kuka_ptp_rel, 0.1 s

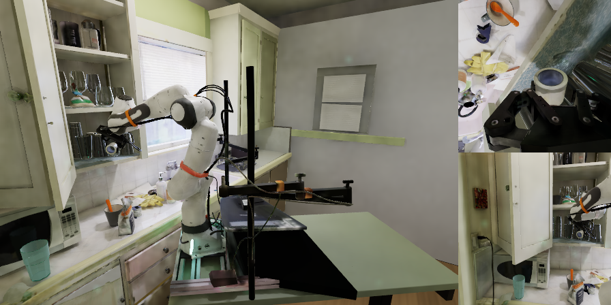R joints -36 -22 1 -131 -6 145 66, 473 -335 436, 42 -39 -82, 89 -2 46, 59. Camera -94 1001 715, -7 -97 -23, -100 8 0

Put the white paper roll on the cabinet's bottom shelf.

PTP_REL {A1 -0.08, A2 0.54, A3 0.02, A4 -0.10, A5 0.12, A6 0.95, A7 0.59}
GRIP(19.6)
